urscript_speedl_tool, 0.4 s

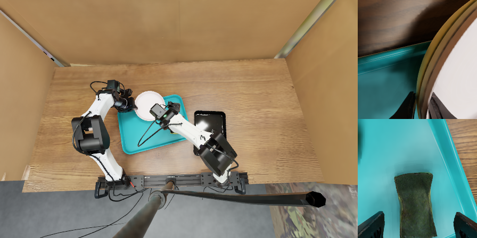R -36 849 282, 10 94 33, 99 -6 -14, 63. L -276 893 382, 37 92 14, 92 -38 11, 10. Camera 940, -1 94 33, 100 2 0

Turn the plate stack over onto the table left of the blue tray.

speedl(in_tool([-0.003, 0.003, 0.001, -0.01, -0.01, -0.01]), a=5) # right
rq_move(84) # right
speedl(in_tool([-0.006, 0.000, 0.000, -0.01, -0.01, -0.01]), a=5) # left
rq_move(255) # left
